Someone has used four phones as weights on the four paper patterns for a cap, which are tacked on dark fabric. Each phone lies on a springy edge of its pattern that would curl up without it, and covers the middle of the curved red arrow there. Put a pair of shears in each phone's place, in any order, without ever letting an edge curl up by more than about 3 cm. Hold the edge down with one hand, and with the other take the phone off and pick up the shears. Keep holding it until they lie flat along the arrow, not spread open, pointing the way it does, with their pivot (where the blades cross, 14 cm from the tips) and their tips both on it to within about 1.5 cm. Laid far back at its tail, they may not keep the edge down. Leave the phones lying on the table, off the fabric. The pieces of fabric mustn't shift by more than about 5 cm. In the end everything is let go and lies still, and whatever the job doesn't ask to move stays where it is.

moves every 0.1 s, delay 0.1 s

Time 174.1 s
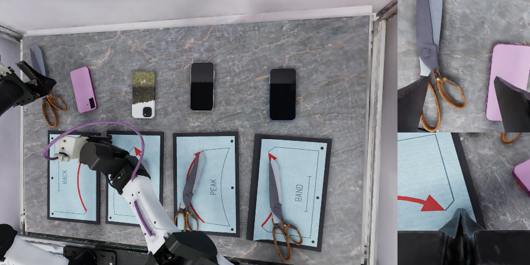C601 R371664240408531524525500597000 L341651285483578561596499529082

R501503500 L477498506501505501490
R501503500 L478494509502505501492
R501503499 L479493510503504501500
R501503499 L482497508502504500489
R500503499 L486500507502504500490
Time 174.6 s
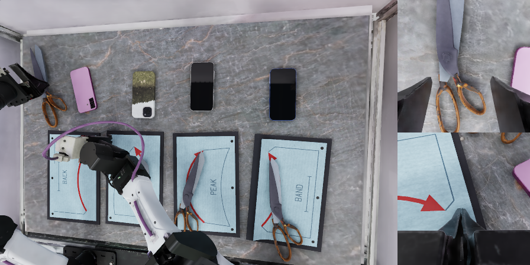C601 R371664240408531524525500597000 L332654285483580558596500528071

R501503499 L489500508502504500492
R501503499 L490499508503504501500
R501503500 L490498509503504501500
R501503499 L489497509504504501500
R501503500 L488498509504504501500
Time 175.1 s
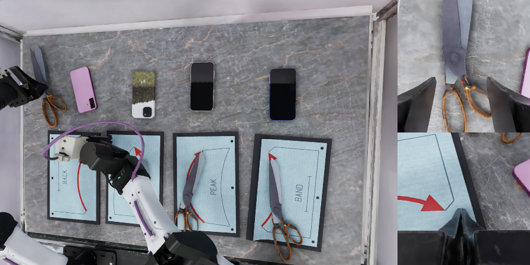C601 R371664240408531524525500597000 L330657284484581556596500527062

R501503499 L489497510504503501500
R501503500 L492495511505503501500
R501503499 L494494511505503501500
R501503500 L495492512505503501500
R501503499 L495492511505503501500
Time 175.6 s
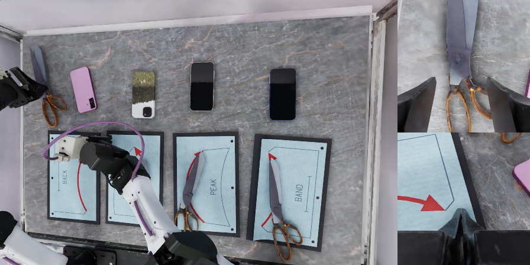C601 R371664240408531524525500597000 L328659283484582555596500527062

R501503499 L495492511505503501500
R500503499 L495492510505503501500
R501503500 L495492509504502501500
R501503500 L496493506503501500500
R501503500 L499496504
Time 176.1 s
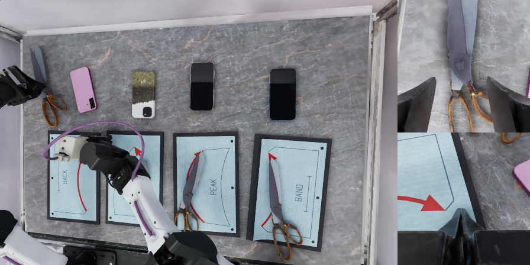C601 R371664240408531524525500597000 L327657286485580559597500525062

R501503499
R501503499 L501502499
R500503499 L501502498
R501503500 L501502498
R501503500 L501501498
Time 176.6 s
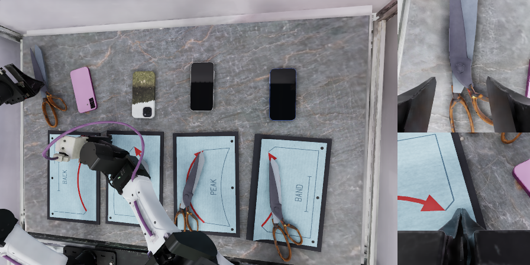C601 R371664240408531524525500597000 L327657287485579560597500524062

R501503500 L501501498
R500503499 L501501498
R501503499 L501501498
R501503500 L501501498
R501503500 L501501498
R501503499 L501501498
R501503499 L501501498
R501503500
R501503500 L501501498
R501503499
R500503499
R501503499 L501509499499501500500
R501503500 L501516499
R501503499 L501515500
R501503499 L500514503
R500503499 L499510507504502501500
R501503500 L498509508504502501500
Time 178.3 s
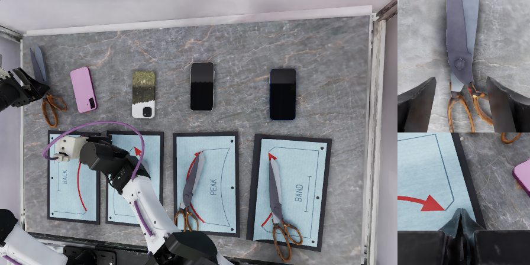C601 R371664240408531524525500597000 L327662284486581557597500524062

R501503500 L499508507504502501500
R501503500 L498504509504501502500
R500503499 L498504508504501502500
R501503499 L498504507503501501500
R501503500 L498506506503501501500
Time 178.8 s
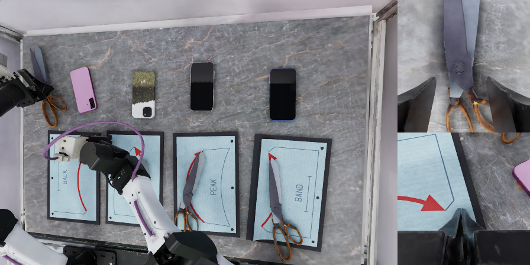C601 R371664240408531524525500597000 L328665285486581557597499524062

R501503499 L498507505502501501500
R501503499 L498509505
R500503499 L498507505
R501503500 L498506505
R501503499 L499506505
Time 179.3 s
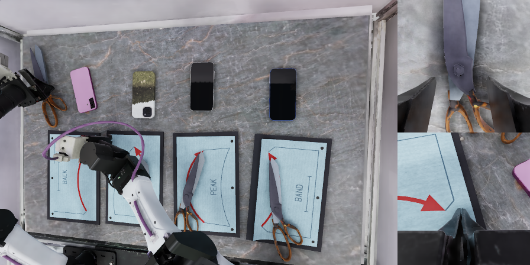C601 R371664240408531524525500597000 L327666285486580558597499524062

R501503499 L499506504
R501503500 L499506504
R501503500 L499506504
R501503499 L499506503
R501503499 L499504502
R501503499
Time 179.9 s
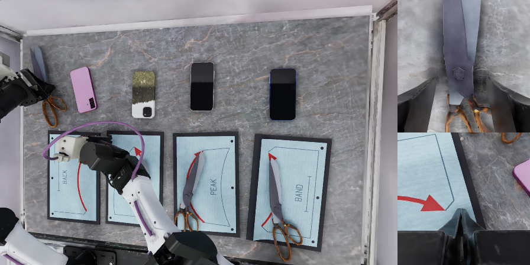C601 R371664240408531524525500597000 L327667286486580559597500524062

R501503500
R501503500
R501503500
R501503499
R500503499 L500503499
R500503499 L500504499
R501503500 L500504500
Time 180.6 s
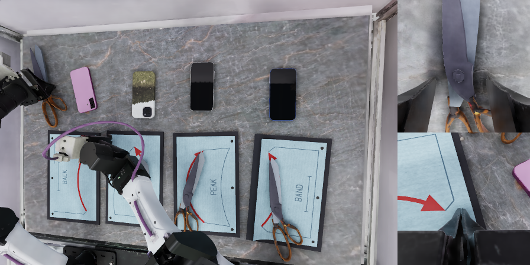C601 R371664240408531524525500597000 L327668286486579560597500523062

R501503500 L500504499
R501503500 L500504497
R501503499 L500504497
R501503499 L500504498
R500503499 L500504497
R501503500 L500504497
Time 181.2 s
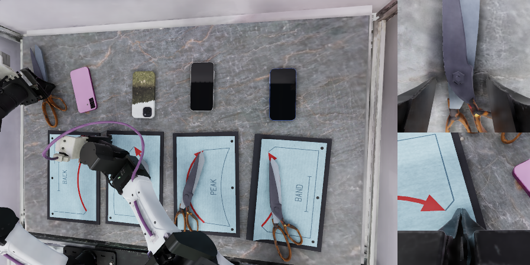C601 R371664240408531524525500597000 L327668287486578560597500523062

R501503500 L501504497
R501502500 L501504497
R500503499 L501504497
R501503499 L500504497
R501503500 L500504497
R501503500 L500504497
R501503500 L501504497
R500503499 L501504497499500500460
R501503499 L500504497499500500460
R501503500 L501504497498500500461
R501502500 L501504495498500500482
R501503499 L501504495498500500482
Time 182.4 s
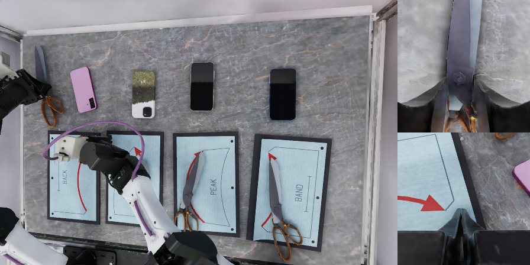C601 R371664240408531524525500597000 L327668287486578561597500523031

R501503499 L501504495498500500482
R500503499 L500487497500500500490
R501503499 L500471498503500501490
R501503500 L499456500505500502490
R501503500 L499443501508500502490
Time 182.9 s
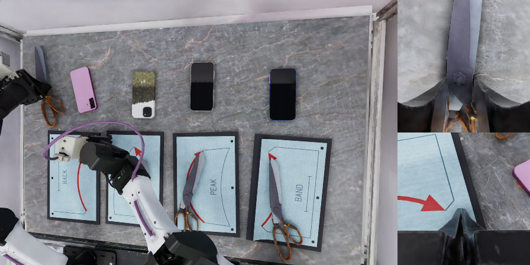C601 R371664240408531524525500597000 L327668287486578562597500523031

R501503500 L498429503511500503490
R500503499 L498429505511500503490
R500503499 L497430508513500504490
R501503499 L495430514515500504490
R501503500 L495429517516500505490
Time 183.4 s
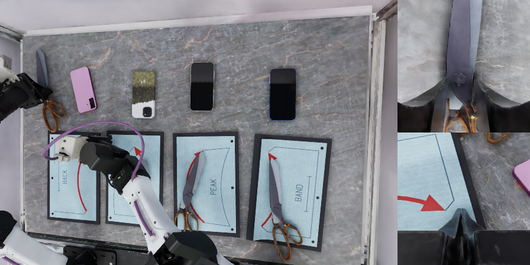C601 R371664240408531524525500597000 L328668283487581557597499523031

R501502500 L494429518516500505490
R501503499 L494429518517500505490
R500503499 L494430519517500505490
R500503499 L493417522520500506490
R501503500 L493424521519500506490
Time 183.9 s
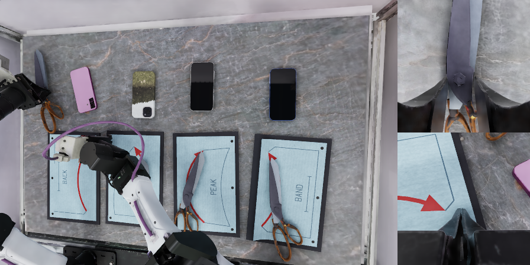C601 R371664240408531524525500597000 L328664283487581558597500523031

R501503500 L498432508516502504490
R501503499 L504445493511504503490
R501503499 L509465478507505502490
R501503499 L514480467504507501490
R501503500 L515491465504507500490
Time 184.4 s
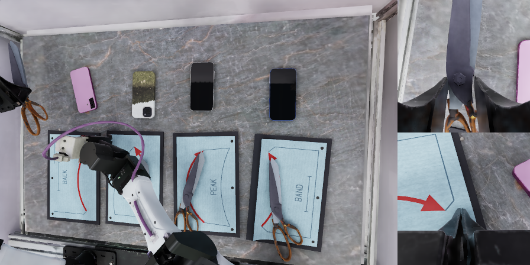C601 R371664240408531524525500597000 L329646279486574565598501520031

R501503500 L515496467504508500490
R501503499 L515495471506508500490
R501503499 L514494473507508501490
R501503499 L515493473507509501490
R501503500 L515494473507509501490
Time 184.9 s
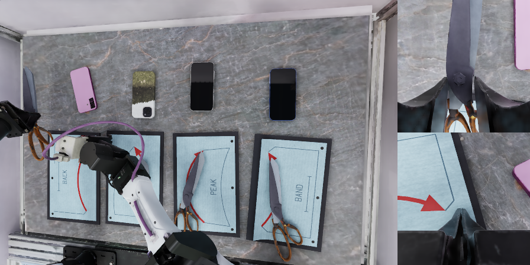C601 R371664240408531524525500597000 L335648262491578562599500514031

R501503500 L516496472507509500490
R501503500 L516499471506509500490
R500503499 L516501470505509500490
R500503499 L517503470504509500490
R501503500 L517504470504509499490
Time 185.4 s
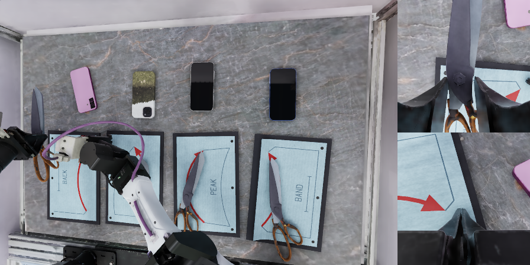C601 R371664240408531524525500597000 L342648245497578563600501505031

R501503500 L517505468504509499490
R501503499 L518507467503509499490
R501503499 L518508467502509499490
R501503499 L519508467502509499490
R501503500 L519510466501509498490
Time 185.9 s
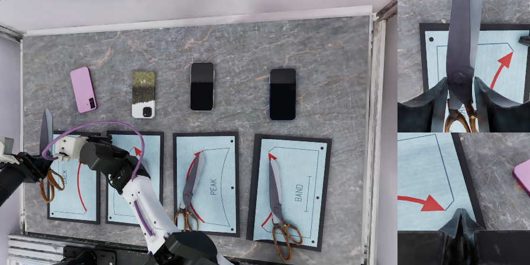C601 R371664240408531524525500597000 L348649229501577563600501497031

R501503500 L520512463500509498490
R501503499 L521513461498510497490
R501503499 L522513459497510497490
R501503499 L522513458496510497490
R501503500 L523518457496510497490
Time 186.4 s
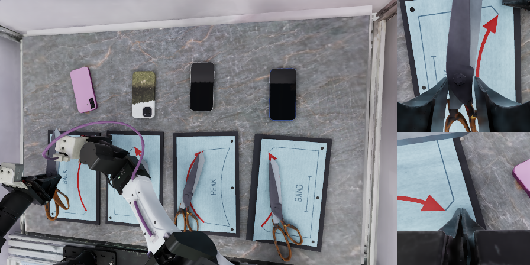C601 R371664240408531524525500597000 L354649214505576564599503489031

R501503500 L522522458495509496490
R501503499 L518522469495508496490
R501503499 L514529480494506495490
R501503500 L511533490495506496490
R501503500 L509536494496505496490
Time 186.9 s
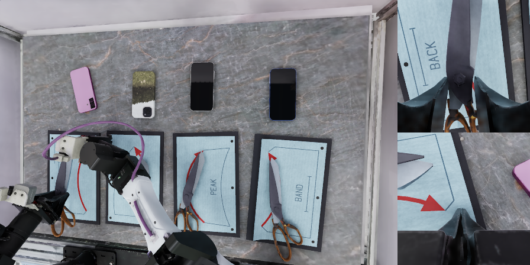C601 R371664240408531524525500597000 L358652201509577563598503482031

R501503500 L508531497497504496490
R500503499 L506523502499504496490
R500503499 L505516506500503496490
R501503500 L505515506500503496490
R501503500 L506515504499503496490
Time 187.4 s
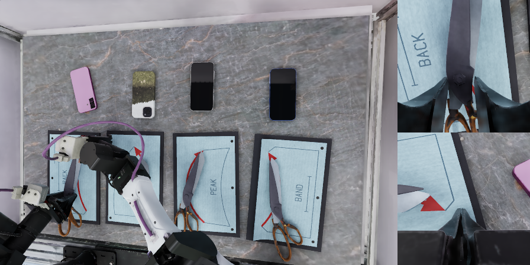C601 R371664240408531524525500597000 L359659199510579561598503480031

R501503499 L506517502499503496490
R500503499 L507517501498503496490
R500503499 L507517501498502496490
R501503500 L507517502498502495490
R501503500 L506517502499502496490
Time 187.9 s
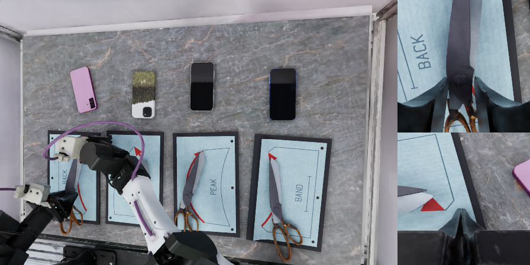C601 R371664240408531524525500597000 L359660199510579561598503480031

R501503499 L507518502498502496490
R501503499 L507517501498502496490
R501503499 L507517501498502495490
R501503500 L507517501498502495490
R501503500 L507517501498502495490
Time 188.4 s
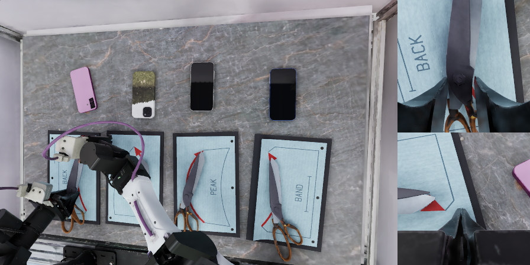C601 R371664240408531524525500597000 L359662200510579561598503480031

R501503499 L507516501498502495490
R500503499 L507514501498502496490
R501503499 L507512500499502496490
R501503500 L507512500498502496490
R501503500 L507512500498502495490
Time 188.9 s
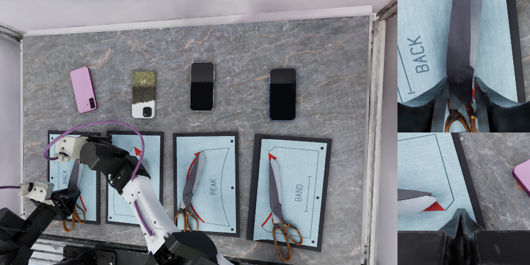C601 R371664240408531524525500597000 L359663200510578561598503480031

R501503500 L507511499498502496490
R500503499 L506507500499502497490
R501503499 L503502500
R501503499 L503502499
R501503500 L502502499
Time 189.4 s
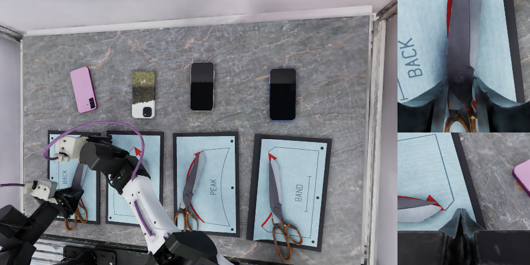C601 R371664240408531524525500597000 L360666200513579560598500478031

R501503500 L501502498
R501503499 L501502498
R501503499 L501502497
R501503500 L501502498
R501503500 L501502498
R500503499 L501502498
R500503499 L501502498
R500503499 L500502498
R501502500 L500502498
R501502500 L500502498
R501503500 L501501498
R500502499 L501501498
R500502499 L500501498
R500502499 L500501498
R501502500 L500501498
R501502500 L500501498499500499525
R500502499 L500501498499500499525
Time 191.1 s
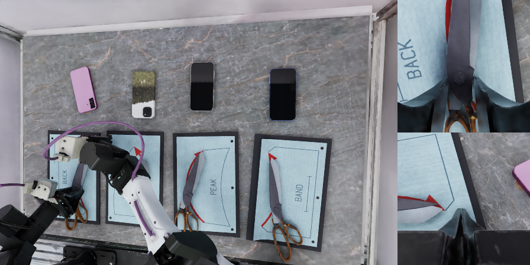C601 R371664240408531524525500597000 L360666201514578560597500478031

R500502499 L501501498499500500523
R500502499 L498502497
R500502499 L497502497
R501502500 L497502497
R501502500 L497502497
R501502499 L496490500503499502500
R500502499 L495478503507499504500
R500489500501500501500 L496466503506499503500
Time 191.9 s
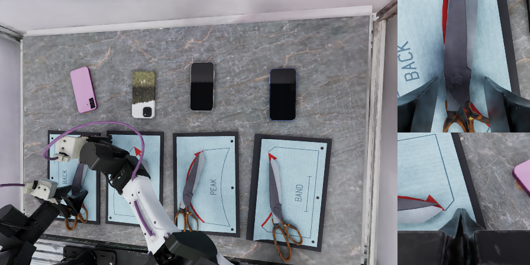C601 R371664240408531524525500597000 L361665201516577561597499477055

R499476501503500503500 L496459503505499503500
R499463501504500504500 L496456502501499502500
R498450501505500506500 L497455501499499501500
R498438502507500507500 L499458496494499499500
R497426502508500509500 L500461491491499498500
